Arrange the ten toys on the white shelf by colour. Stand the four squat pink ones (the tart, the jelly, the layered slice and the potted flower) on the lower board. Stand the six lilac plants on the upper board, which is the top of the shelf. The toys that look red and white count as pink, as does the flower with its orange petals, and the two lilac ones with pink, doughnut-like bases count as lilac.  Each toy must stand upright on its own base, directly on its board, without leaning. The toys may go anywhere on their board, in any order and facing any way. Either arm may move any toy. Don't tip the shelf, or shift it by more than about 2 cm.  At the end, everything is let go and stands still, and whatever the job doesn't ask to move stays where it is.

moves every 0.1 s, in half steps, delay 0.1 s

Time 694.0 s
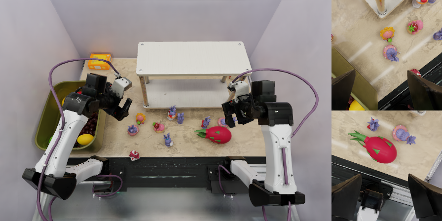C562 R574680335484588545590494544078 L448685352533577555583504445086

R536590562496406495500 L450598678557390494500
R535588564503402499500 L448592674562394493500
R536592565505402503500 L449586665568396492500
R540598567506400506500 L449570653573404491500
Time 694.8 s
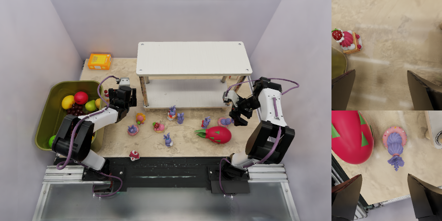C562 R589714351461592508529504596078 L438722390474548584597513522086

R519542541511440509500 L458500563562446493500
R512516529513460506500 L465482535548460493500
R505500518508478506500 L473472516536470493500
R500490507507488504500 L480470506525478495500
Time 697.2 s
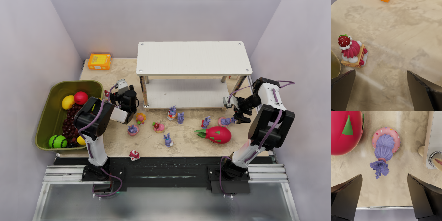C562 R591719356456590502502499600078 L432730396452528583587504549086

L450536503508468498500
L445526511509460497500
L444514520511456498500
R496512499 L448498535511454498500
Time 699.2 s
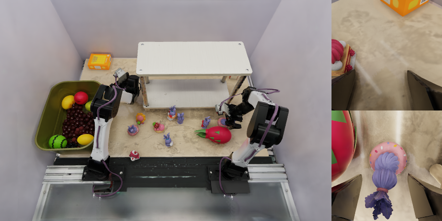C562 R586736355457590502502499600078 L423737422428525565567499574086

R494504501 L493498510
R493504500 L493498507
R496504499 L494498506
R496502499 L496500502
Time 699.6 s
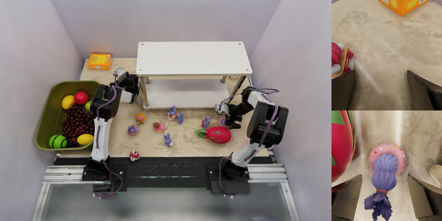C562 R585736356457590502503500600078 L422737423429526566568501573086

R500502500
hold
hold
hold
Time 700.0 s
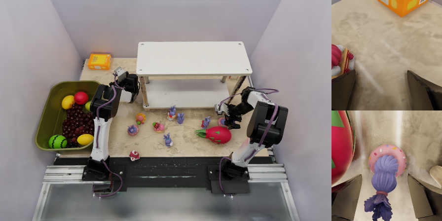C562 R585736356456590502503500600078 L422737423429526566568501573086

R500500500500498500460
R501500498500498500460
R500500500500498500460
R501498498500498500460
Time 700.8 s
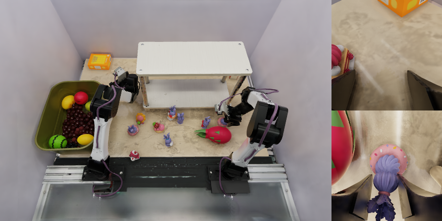C562 R585736356456590502503500600043 L422737423429526566568501573085

R505394496500508500490 L519490472498500503494
R512356493501518498461 L516488461495498504500
R531362482504546498461 L509488451492498504500
R544384467504572498461 L503488445491498503500
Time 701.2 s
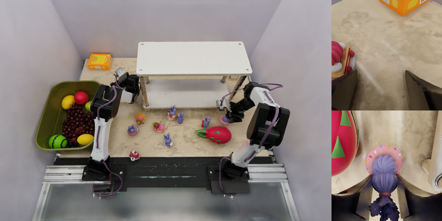C562 R587722358457590505508498600039 L423737421428525565567502574080

R554426454501594503490 L494486441489496505500
R556452458499602504490 L485484442489494505500
R551470469502604508490 L480486444487490506500
R554478488507606507490 L475484447486486507500
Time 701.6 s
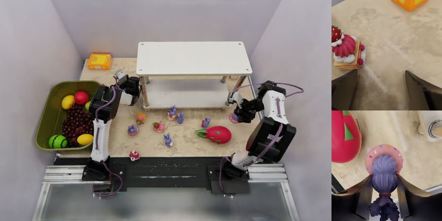C562 R595714349463590522551500586039 L422737415427526563566506575080

R555480508508606506490 L467488452485482509500
R557482523509608504490 L459490456485478509500
R556488539507608500490 L455492466486474510500
R557496545502610497490 L450492474485470509500
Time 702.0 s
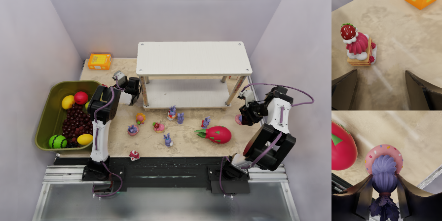C562 R601714348473589536585504553039 L420736412422527557561511579080

R556518549501608491490 L445494485488470507500
R557538555500604488490 L447496494492470504500
R544568546503576488490 L451500494494476506500
R538584537506548487490 L454498496494482506500
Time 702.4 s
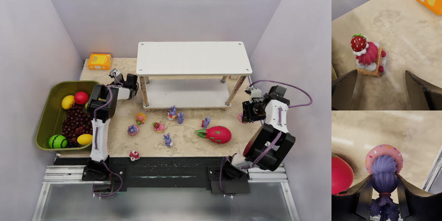C562 R605720352490592538599506511039 L413736413415528545551515585080

R535576530509528487490 L455498499497486505500
R536558533514516486490 L455498504499490504500
R537530539518510483490 L463500509508490498500
R534516539518506483490 L471500515516490494500
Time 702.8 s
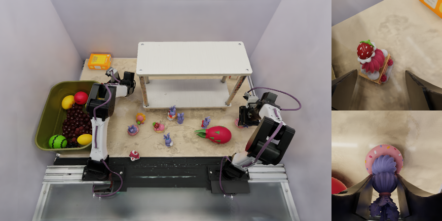C562 R605734351493593536600506502039 L407736414413527541546515588080

R532508535514506486490 L486500517523492491500
R530508531512506486490 L500500519528496487500
R527504525510506488490 L506498513524498489500
R523500520508506488490 L505498511518498490500
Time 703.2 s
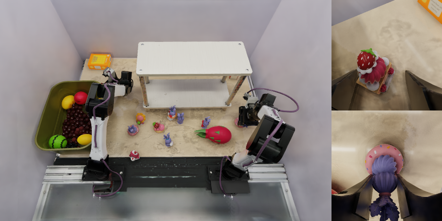C562 R607735353496592540600504502039 L405736416412527540543507590079

R521500516507506490490 L504498505513498494500
R520500513505506489490 L503500502508500496500
R518500512504506491490 L502500501507500497500
R518500512504506491490 L502498501507500497500
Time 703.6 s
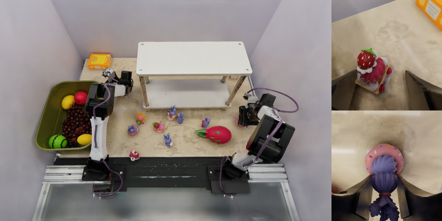C562 R607736354496591541600503501039 L405736417413527541543504590079

R515498510503504492490 L502498501505500496500
R513498509504504493490 L501500498
R510498507 L501502496
R508498506 L499500494
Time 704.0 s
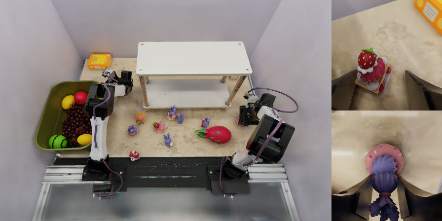C562 R609736355499591542600501500039 L406736417413527541543501590079

R505498503 L499498494
L499494497
L498492499
L498492499
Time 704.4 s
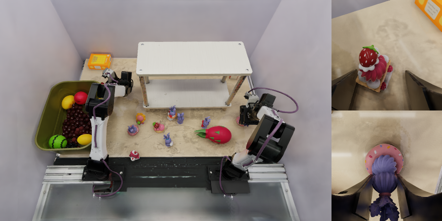C562 R609736355501591542600500499039 L406737417413528541543501590079

L498492499
L498492499
L500492500
L500492500
R500498500500500500533 L500492500
R500498500500500500533 L499492502
R500498500500500500531 L499492502
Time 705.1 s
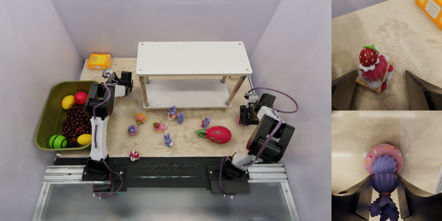C562 R609736355501591542600500499068 L406737417413528541543502590079

L499492502
L499492502
L499494502
L499496502
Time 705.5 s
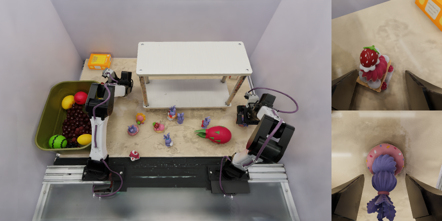C562 R609736355501591542600500499071 L406736417413528541543501590079

R500464500 L496496499499498504500
R498430499 L491496499498498506500
R501378503496498499505 L487494501499498509500
R503338509491498499505 L484494502498498511500
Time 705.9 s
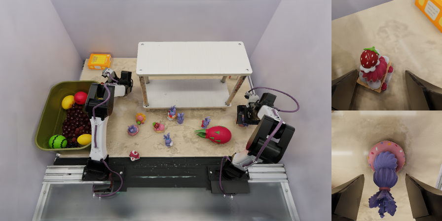C562 R609730355501591542600500499072 L405736417413528541543502590079

R497354493516500501509 L486496500499496509500
R485394464540502505505 L489498498499496509500
R472468434561502509509 L492502497498496506500
R478502440578500509506 L497504498498498506500
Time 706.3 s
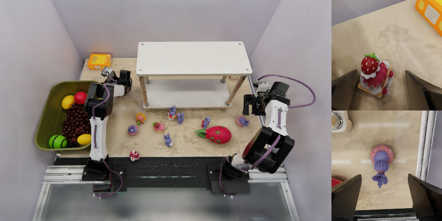C562 R610711353504584555600499494081 L404735417412526541543504590079

R484520473588494501500 L497506498
R493518500593490494500 L497506498
R498498518583486487500 L497506498
R501480524571484482500 L498510496
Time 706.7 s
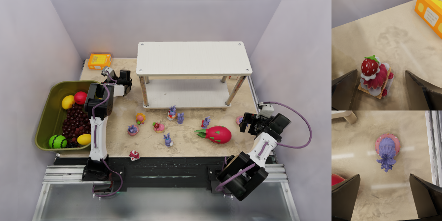C562 R607721343507560580599505488085 L404734418412524541543504590079

R503462531552484484500 L498512496
R503460528535486487500 L501514496
R502466523523488491500 L501516496
R499476516513490494500 L501516496
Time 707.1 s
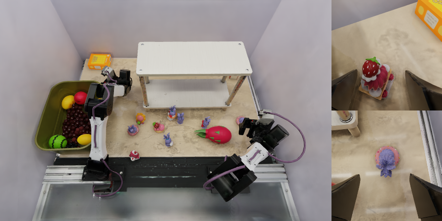C562 R608718346506544590600501493085 L403733417411523540542503591079

R498484511509494497500 L501514498
R498490506506494499500 L501512498
R498492506506496499500 L501508498
R498496503
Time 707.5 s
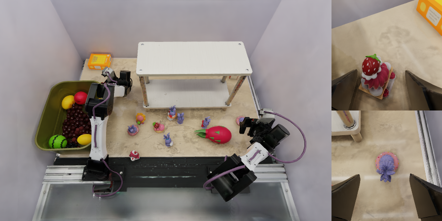C562 R608717347505541591600500495085 L403735417411524540542505591079

hold
hold
R499506497
R499506497
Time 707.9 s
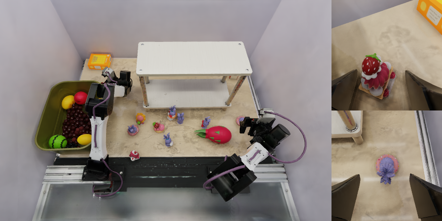C562 R608716348504539592600499496085 L403735417411524540542505591079

R499506497
R501504498
hold
hold
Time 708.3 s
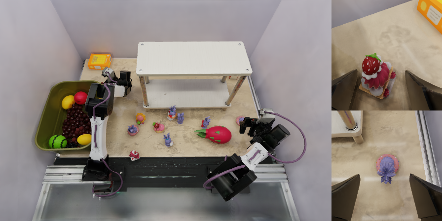C562 R608716347504540592600500496085 L403735417411524540542505591079

hold
hold
L502498501501500498460
L502498501501500498460
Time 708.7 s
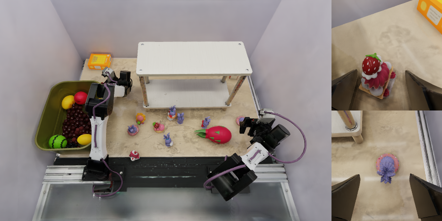C562 R608716347504540592600500496085 L403735417411524540542505591070

L502498501501500498460
L501498503503500499460
L501498503503500499460
L501498503503500499460
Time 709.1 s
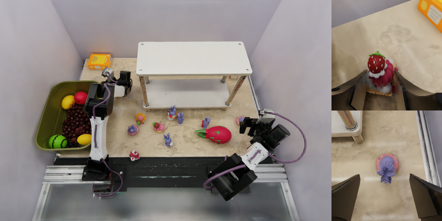C562 R608716347504540592600500496085 L403736417411524540542506591042

hold
L512472510
L521448519
L553416511500510500490
L581384501501522498490
L604376463502546497490
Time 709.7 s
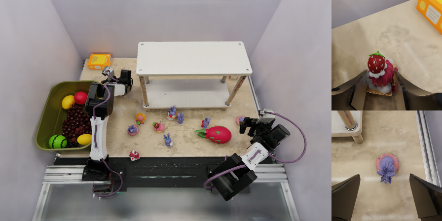C562 R608716347504540592600500496085 L407732417412525541544508589042

L612374432503566495490
L609396404505582496490
L611408408511590498490
L622420410514590497490
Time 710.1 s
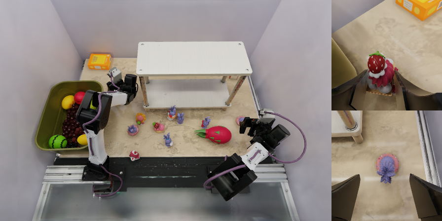C562 R608716347504540592600500496085 L422719399431530566571509570042

L630424411516586498490
L645424414516582498490
L646430409516578498490
L645440407513574499490
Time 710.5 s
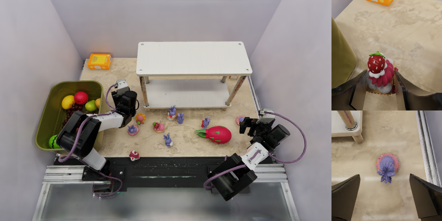C562 R608716347504540592600500496085 L441712382464528589593506536042

L643448403510572499490
L652452416507570500490
L659458425503570502490
R502506504 L668464460499570504490
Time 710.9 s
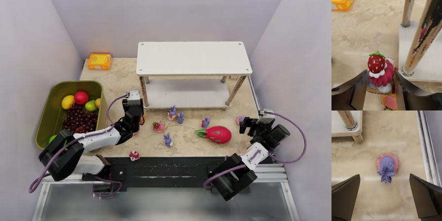C562 R608717347504540592600500496085 L464705368499524597600503500042

R504514508500498500500 L676466487499568504490
R506524513 L689452522504568501490
R507530519501496498500 L699448536507568497490
R509528523503494495500 L702456542511572495490
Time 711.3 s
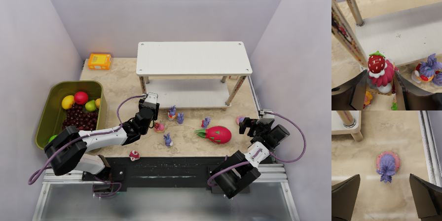C562 R608721347503542591600504495085 L487704368526529592595506471042

R510524528506494492500 L708458544514574493490
R509520530507496490500 L704476551517574489490
R508518532508496488500 L698494556519574489490
R510514533509498489500 L682506562513568487490
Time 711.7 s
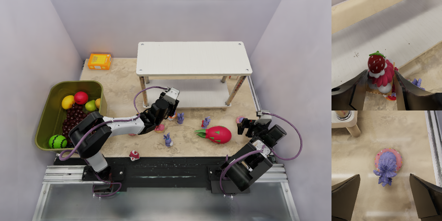C562 R608727350500544590600504498085 L515709375553531579582506443042

R511514534508500491500 L662508571510562488490
R511512534508500491500 L636498570508546488490
R510510533509500489500 L618490564509534489490
R511506531509500489500 L592488546511524491490
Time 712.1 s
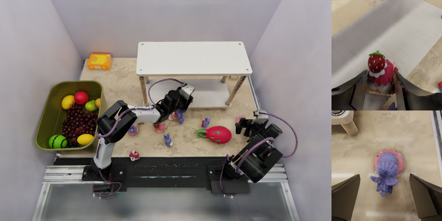C562 R608732353499544590600505498085 L534716386569531566569502427041

R508502527509502489500 L572488536513516492490
R510496525508502491500 L547492524512512493490
R507494522508500491500 L534490518512510493490
R508494517507500493500 L526490512511508495490
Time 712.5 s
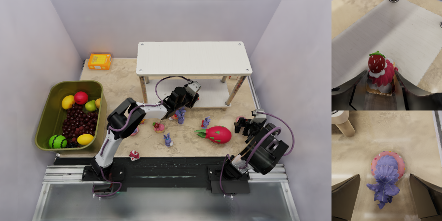C562 R609735355501543590600503498085 L541718390572529564566502425041

R505494515507500493500 L524496511511508495490
R503492514506500494500 L522494510511508495490
R502490511506500494500 L519494508508508496490
R501490510505500496500 L517494504507508497490
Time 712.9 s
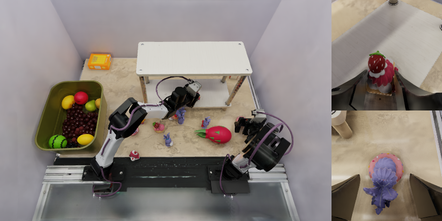C562 R609735356501542591600502497085 L542719391572527564566502425041

R502492508505498496500 L517494504507508497490
R500494507 L517494504507508497490
R498494506 L517494504507508497490
R497496505 L514494504506506499490
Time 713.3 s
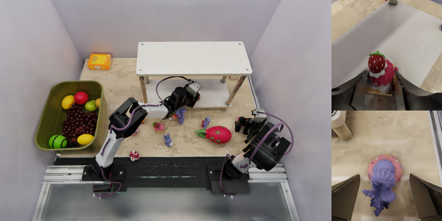C562 R610734357502541591600501497085 L543719391573526563565502424041

R498496503 L508494503506504499490
L503494502
L502494501
L502494501
